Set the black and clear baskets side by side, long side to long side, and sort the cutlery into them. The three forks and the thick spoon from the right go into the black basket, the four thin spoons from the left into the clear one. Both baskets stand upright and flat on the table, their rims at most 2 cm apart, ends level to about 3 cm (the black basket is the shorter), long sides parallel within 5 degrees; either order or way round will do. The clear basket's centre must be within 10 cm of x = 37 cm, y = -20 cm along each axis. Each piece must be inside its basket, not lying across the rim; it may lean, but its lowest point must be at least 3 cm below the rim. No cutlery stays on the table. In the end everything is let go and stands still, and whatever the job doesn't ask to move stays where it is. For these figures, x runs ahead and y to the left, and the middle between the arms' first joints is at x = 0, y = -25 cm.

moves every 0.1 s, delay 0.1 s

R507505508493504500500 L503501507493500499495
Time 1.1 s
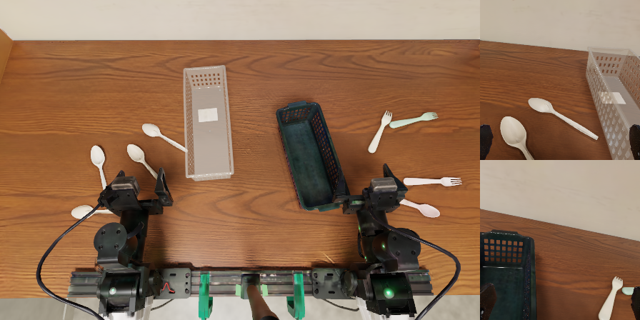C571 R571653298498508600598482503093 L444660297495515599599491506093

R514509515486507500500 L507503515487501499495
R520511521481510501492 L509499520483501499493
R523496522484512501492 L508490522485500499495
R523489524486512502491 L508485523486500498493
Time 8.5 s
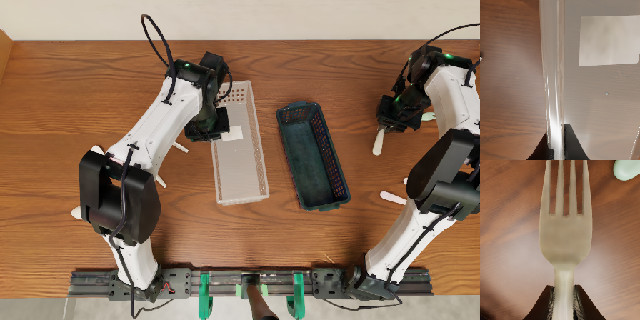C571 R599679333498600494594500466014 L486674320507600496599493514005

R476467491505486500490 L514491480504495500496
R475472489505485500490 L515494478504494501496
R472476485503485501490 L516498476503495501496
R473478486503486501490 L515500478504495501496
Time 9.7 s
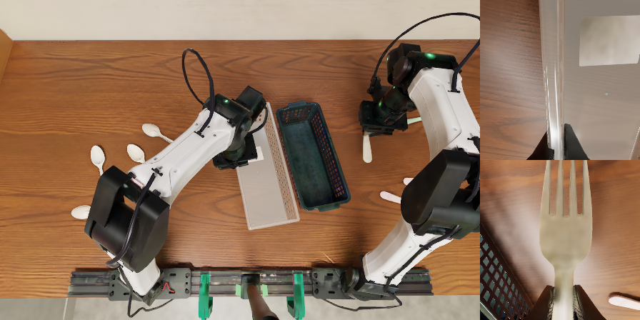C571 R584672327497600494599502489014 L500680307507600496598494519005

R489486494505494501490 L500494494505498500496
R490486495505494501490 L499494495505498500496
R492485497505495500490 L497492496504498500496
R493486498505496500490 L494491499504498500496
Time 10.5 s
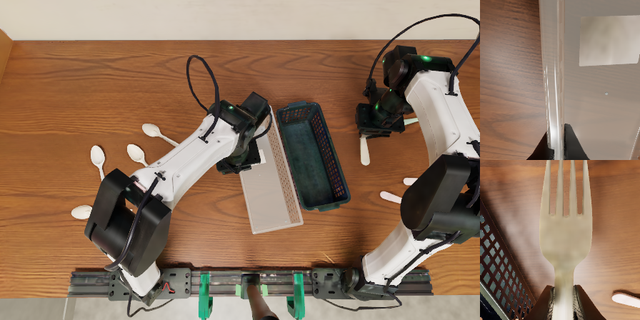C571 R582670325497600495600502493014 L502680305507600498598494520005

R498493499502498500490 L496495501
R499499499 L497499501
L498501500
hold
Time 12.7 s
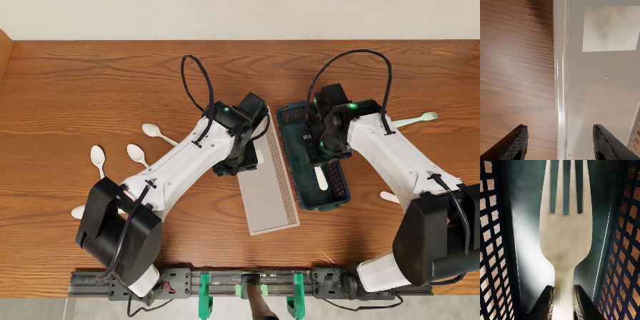C571 R552683311495600500597505522014 L500673304506600499598494521045

R501540496496503499490 L491469513502495499500
R502534495495503499490 L484485515501493500500
R502526495495503499490 L479496517501491500500
R501515497496503499517 L478501517500490501500
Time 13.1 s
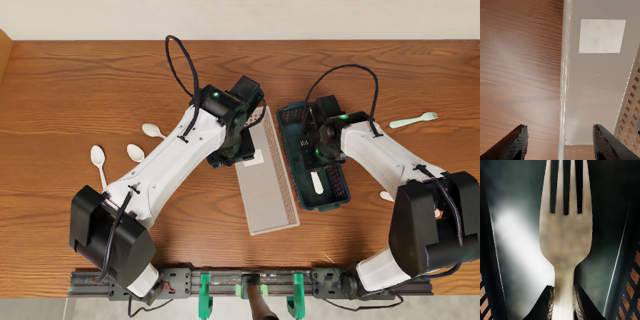C571 R552692311495600500597505522014 L496667307507600501596493527045

R501509497497502499517 L476504514499490502500
R501492498497502499513 L478506512499491502500
R501478498497502499500 L480507510499493502500
R500465503 L481509509499494502500
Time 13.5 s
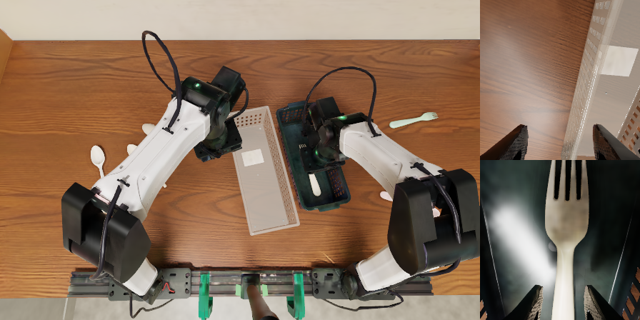C571 R553692307496600493598505522029 L489667312506600502593493536045

R500453513504501501500 L481509508498494502500
R503448513506500501500 L481510508498493502500
R506451511506499501500 L482510508498493502500
R516459506505493501505 L480512508498493503500
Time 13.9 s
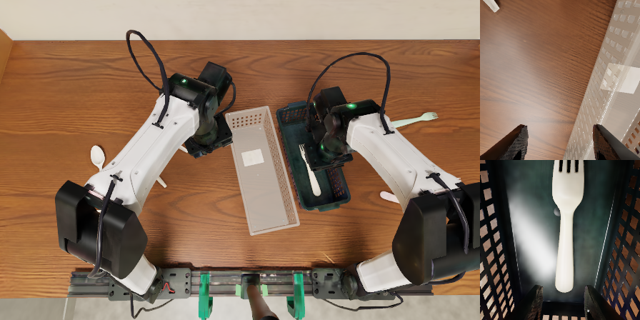C571 R553678307496600494597505523029 L484668314506600503590493543045

R527465502504489500505 L477513509497492503500
R525474503504490500500 L481513507497494503500
R527481502504486500500 L480514508497493503500
R532486499504483499500 L479516508496493503500
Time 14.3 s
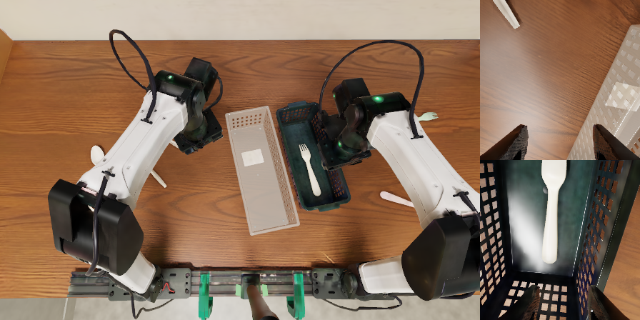C571 R560670306496600494595506532034 L478668317505600504587493549045

R539490495503481499507 L474519510495491503500
R541494491502479498507 L473521511495490503500
R542500486500478498506 L474523512494490503500
R542504484499477498500 L474523511494491503500
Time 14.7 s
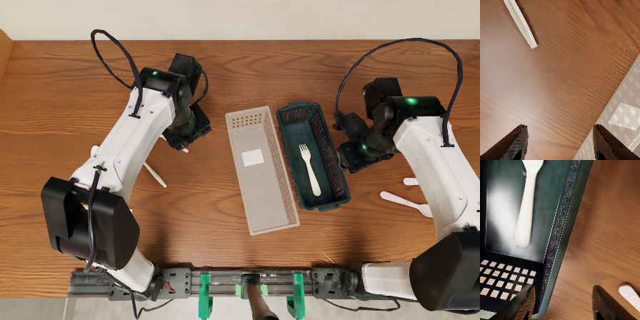C571 R571668304496600498588505547041 L470670321504600505581494558045

R542506484499477498500 L474522512494491503500
R541508485500477497500 L474519514495490503500
R540510485500477497500 L475518515496490502500
R540512487501477497500 L475515517497490502500
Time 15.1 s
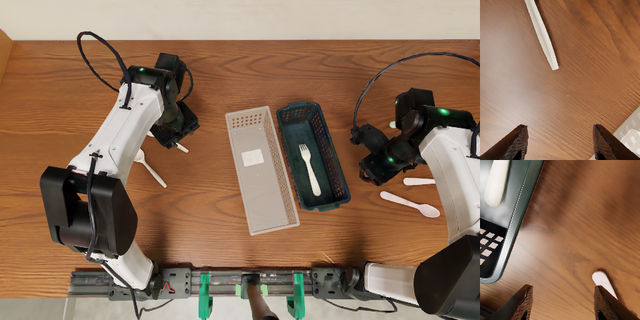C571 R584670299497600496578505563042 L462674323503600501575498566045

R540512487500477498500 L475514518498490502500
R540513486500477498500 L475515519498491502500
R540513486500477498500 L474516518497491502500
R539514485499477498500 L474516518497490502500
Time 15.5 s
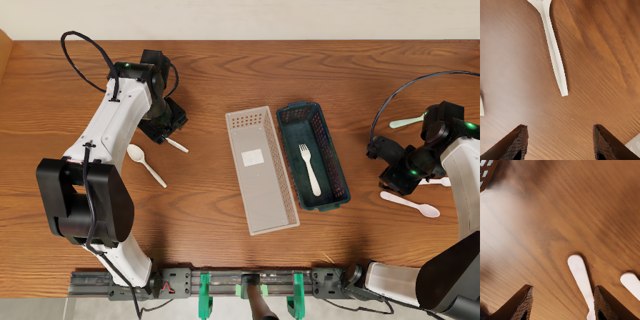C571 R596674295498600498564503577042 L454676328502600501568498574045

R537513485499478498500 L476515517497491502500
R532513486498481499500 L479515515497492502500
R527514487497483499500 L482514512497493502500
R517512491497488500500 L487513509497495501500
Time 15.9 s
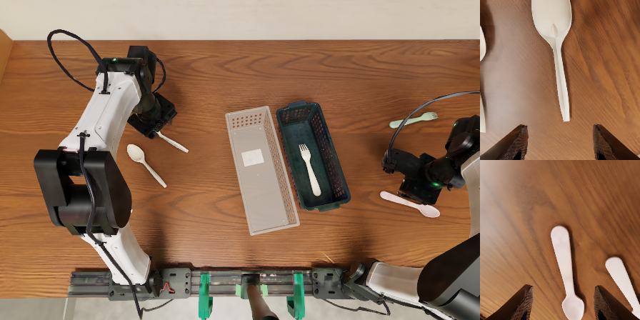C571 R606676292500600501549499587042 L448678331501600501561499579045

R515513491496490500500 L489512508497496501500
R514512492496492501500 L490512508497497501500
R515512492496494501500 L490512508496497501500
R513512492496495501500 L490513507496497501500
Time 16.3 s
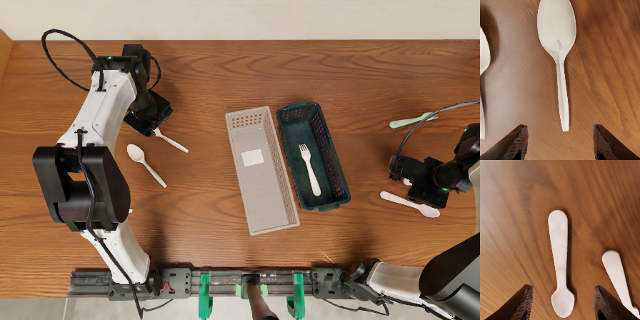C571 R609678290500600501541499591042 L445678333501600501558499581045

R513511493497495500500 L490512506496497501500
R512511493497496500500 L491512505496497501500
R512511492496496501500 L491512505497497501500
R510511492496496501500 L491513505497497501500
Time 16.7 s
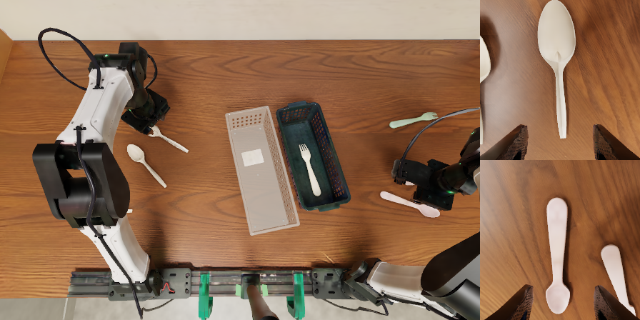C571 R612678289501600502537498593042 L443679334500600501556499583045

R508510494496498501500 L493512503496498501500
R506508495496499501500 L494512502496498501500
R505508495496500501500 L496512503496499501500
R505508495496501501500 L496511503496499501500
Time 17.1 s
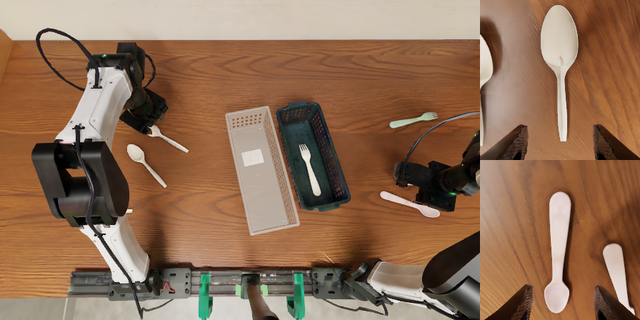C571 R613679289500600501534499594042 L443679335500600501555499584045

R505507495497501501500 L496511503496499501500
R504505497497501500500 L496511503497499501500
R503503498 L496510501497499501500
R502501500 L497505500
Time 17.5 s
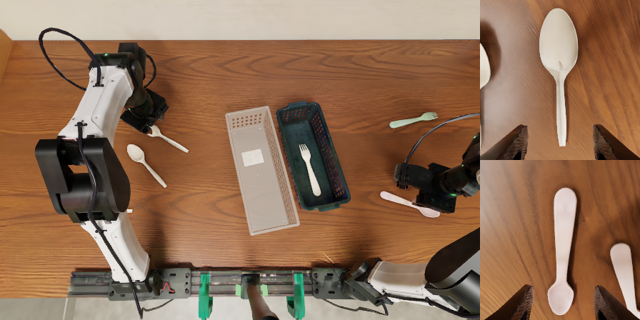C571 R614681288500600498534502594042 L442682335500600499554501584045

L499502501
hold
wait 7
R502512501 L503514496
R504526500501501500500 L506527493500499499500
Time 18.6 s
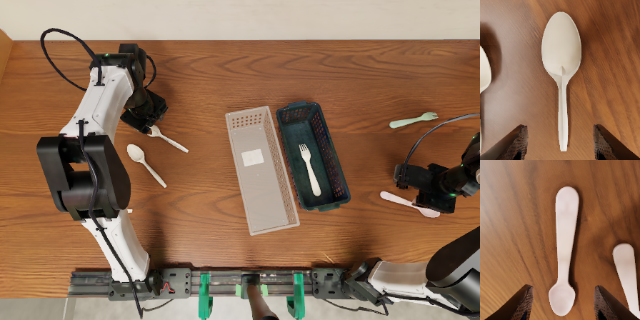C571 R614681288501600499534501594042 L441682336499600499554501584045

R502539495 L509540486
R496546487496502504500 L510543481496498499500
R493541487496501504500 L509538484497498499500
R493534489497500503500 L509535487497499499500
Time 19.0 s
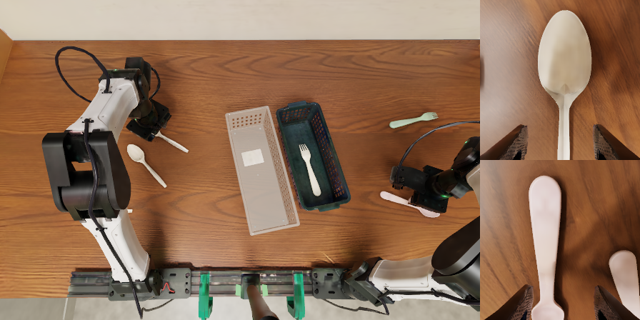C571 R617693290502600500536499593042 L442694334499600500551500586045

R493525489497500503500 L507529489497500499500
R493520489497500503500 L506524489496501499500
R493514490498500502500 L506516489496501499495
R493509491498500502500 L506516489496501499495
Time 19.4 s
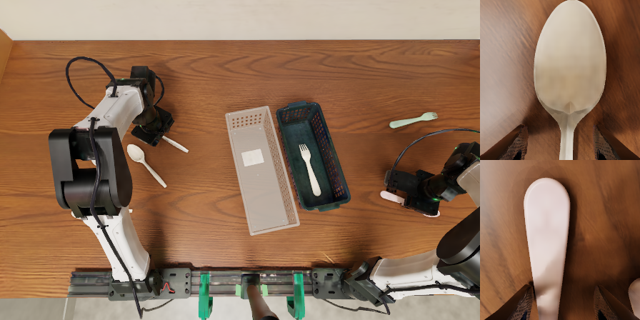C571 R617698289501600500536500593042 L442698334499600500550500586044

R493509490498500502488 L506515489497502499487
R493508490498500502488 L507514490497502499489
R493508491498500502475 L508514491497502498476
R494507493499500502481 L508513491497502498481
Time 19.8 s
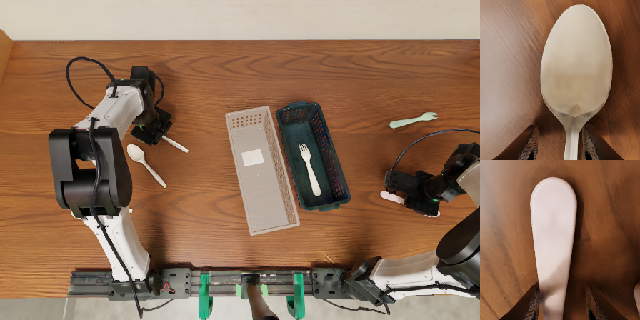C571 R617698288501600499536500593022 L441698334497600500550502586021

R493507494499500502479 L509513491497502498479
R493507493499500502484 L509512490497502497487
R493486493499500502485 L509490491497502497491
R493464493499500502485 L510468491497502497491
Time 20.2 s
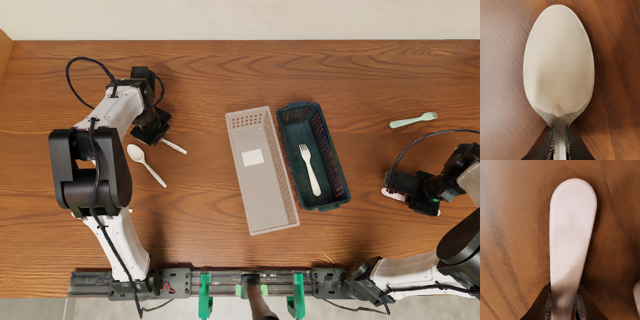C571 R617698288501600498536501593016 L441698333496600499550503586010

R486446501500507501490 L520455492499507497491
R487432519505514496490 L530447502505513497491
R479433526506520495490 L538443501507517496491
R471438525505524496490 L540443500508520496491
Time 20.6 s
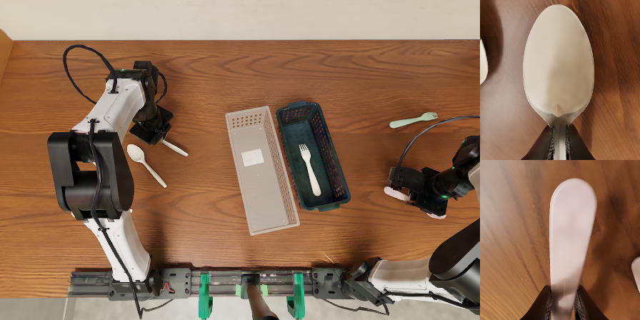C571 R610681288498600494543507590016 L447688329496600492556509582010

R469453523504526497490 L539448499507520496491
R469465522504526498490 L539453497507520496491
R477477516504521499490 L530464497506516496491
R474483515503521499490 L529470496505514496491
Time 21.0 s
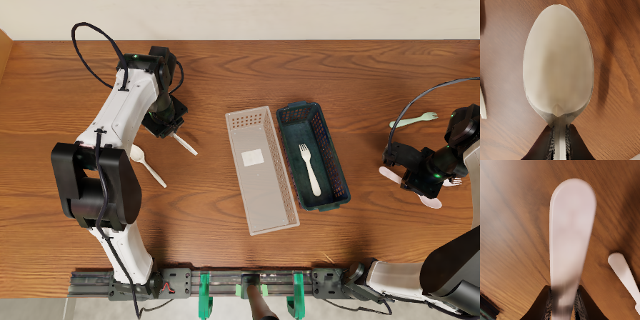C571 R601671294499600494560505580016 L457676328496600495570506571010

R469486517503521500490 L530473494505514496491
R462488520503521500490 L536476493505515495491
R461490520503523500490 L538478492505516495491
R460492519502524501490 L538480491505515495491
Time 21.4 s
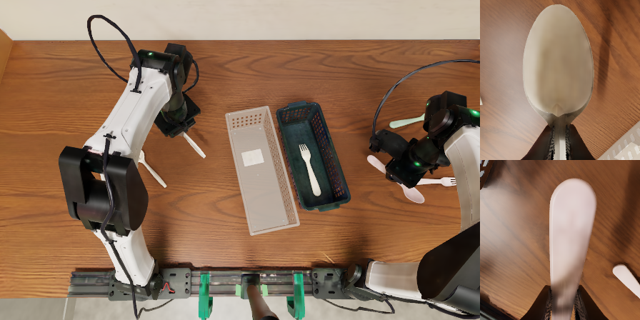C571 R591669300500600495572503569016 L466673327496600496578506562010

R460493519501524502490 L538482491505515495491
R459495519501524503490 L538483490504515495491
R459495519501524503490 L538484490504515494491
R471495513501519502490 L528484493504511495491
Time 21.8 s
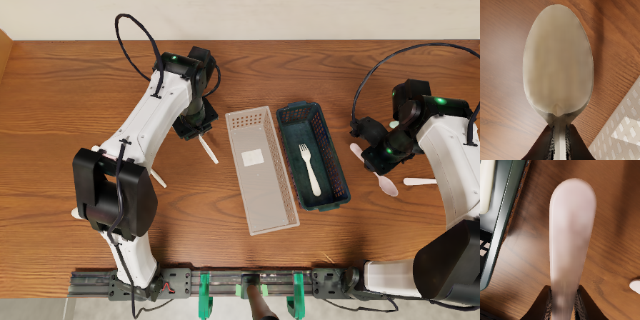C571 R578669306499600496584503555016 L477673324497600497586504551010

R474494513501518502490 L526485493504510495491
R475495512501516502490 L525485494504510495491
R473495513501515502490 L526486493503511495491
R481495509500511502490 L520486495503509495491
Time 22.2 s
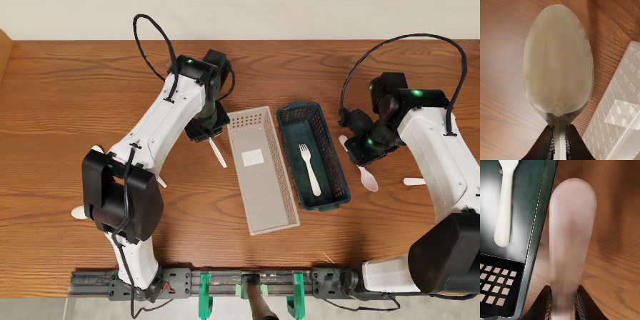C571 R571669309499600496591503542016 L483672323497600498590503544010

R484495508500510502490 L518488495503508495491
R485495507501509502490 L516489495502507496491
R483495507501508502490 L517489494502507496491
R484495506501507502490 L517490495502507496491
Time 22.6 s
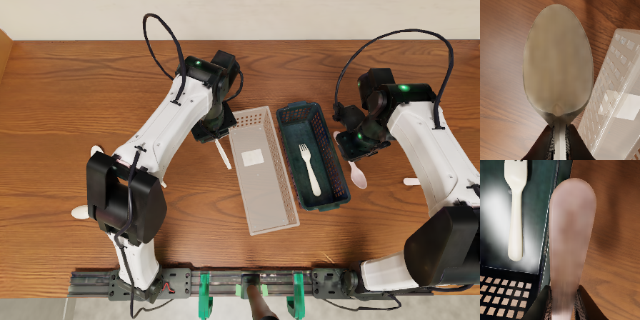C571 R568669311498600496594503534016 L486671323498600499591502541009

R486495507501506502490 L515491495501506496491
R486495506501506502490 L515491495501506496491
R486495506501505502490 L514493495501506496491
R487495506501505502490 L514494494500506496491
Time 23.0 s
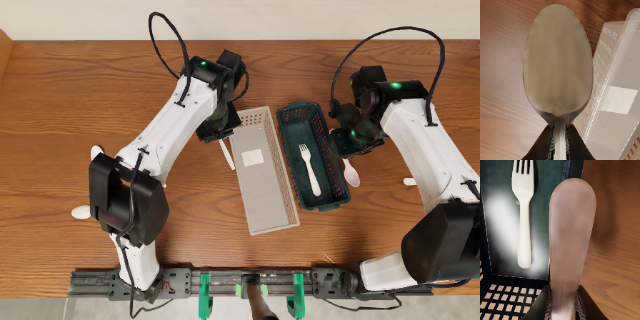C571 R565669312498600496595503530016 L489670322499600500592501538009

R490495505501504502490 L512495494500506496491
R492495503501503502490 L510495495500505496491
R494495502 L509495496500505497491
R494495502 L508495496500504497491
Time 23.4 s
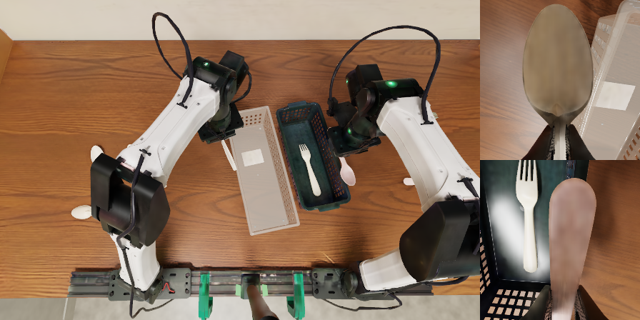C571 R564669313498600496596503527016 L490670322499600500593501537009

R494495502 L508495496500504497491
R494495502 L508496496500504497491
R495495502 L507496496500503497491
R497497501 L504496497500502498491
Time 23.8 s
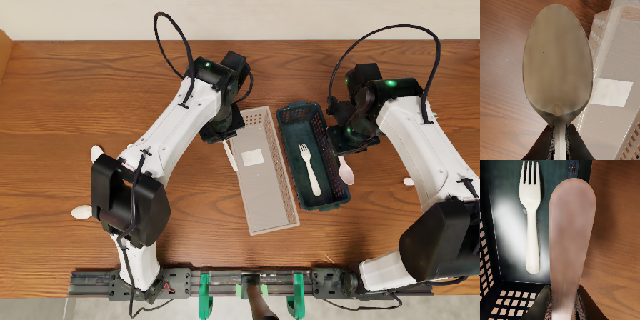C571 R563668314496600497596504526016 L491670321501600500594499535009

R498498500 L502496499
L501496499
L500496500
L500496500
